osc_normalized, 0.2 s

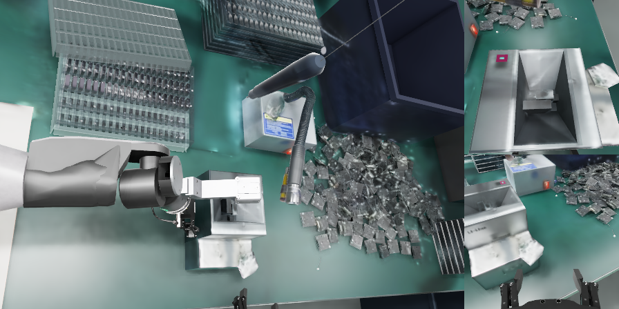R 291 -334 124, 86 1 -50, 1 -100 0, 70. L 407 -143 83, 26 -52 -81, -90 -45 0, 70. Camera 123 88 860, 48 -28 -83, 35 -81 47

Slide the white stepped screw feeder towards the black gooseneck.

[0.000, 0.000, 0.000, 0.000, 0.000, 0.000, -1.00, 0.020, -0.041, 0.027, -0.001, 0.000, 0.000, -1.00]
